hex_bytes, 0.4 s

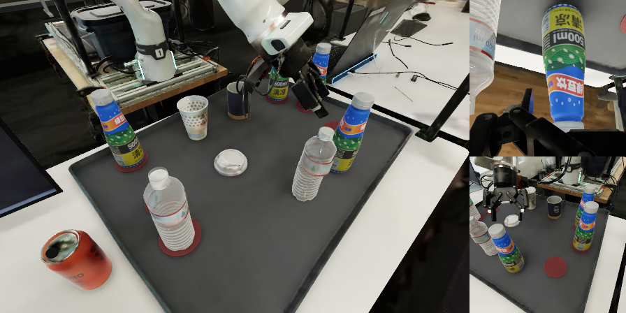R 207 295 458, 66 72 -22, 30 1 95, 88. Camera 477, -1 71 71, 100 1 0

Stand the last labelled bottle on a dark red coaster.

7FF8017FF800800800000
